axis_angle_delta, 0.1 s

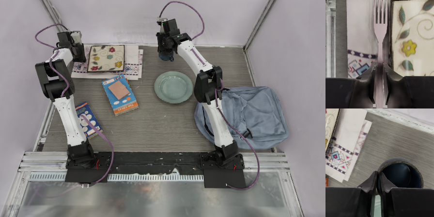R 582 -14 131, 67 39 -64, 38 -91 -15, 7. L 591 441 44, 72 3 -70, 5 -100 1, 10. Camera -184 -14 863, 47 -2 -88, 0 -100 2

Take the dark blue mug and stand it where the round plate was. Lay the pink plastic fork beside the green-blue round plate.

right position: 0.0 -0.1 0.2; rotation: 0.58 -0.82 0.06 0.1; gripper: 0.0
left position: 0.7 0.4 4.0; rotation: 0.23 -0.92 0.30 4.1; gripper: 0.0
